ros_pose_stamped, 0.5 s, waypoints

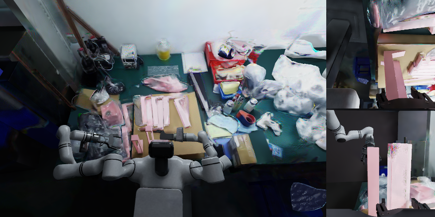R 273 69 224, 7 98 -16, 100 -7 1, 65. L 199 295 304, 8 -79 -61, 100 9 0, 65. Camera -183 -31 1358, 52 4 -85, 3 -100 -2
right_pose: {position: {x: 0.2733, y: 0.0692, z: 0.2236}, orientation: {x: -0.555, y: -0.523, z: -0.474, w: 0.439}}
right_gripper: {position: 0.0652}
left_pose: {position: {x: 0.1988, y: 0.2954, z: 0.3037}, orientation: {x: 0.605, y: 0.662, z: -0.297, w: 0.329}}
left_gripper: {position: 0.0647}

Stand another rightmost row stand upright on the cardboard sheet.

right_pose: {position: {x: 0.3401, y: -0.0190, z: 0.2228}, orientation: {x: -0.702, y: -0.435, z: -0.449, w: 0.340}}
right_gripper: {position: 0.0656}
left_pose: {position: {x: 0.1989, y: 0.2955, z: 0.3038}, orientation: {x: 0.604, y: 0.662, z: -0.297, w: 0.329}}
left_gripper: {position: 0.0652}
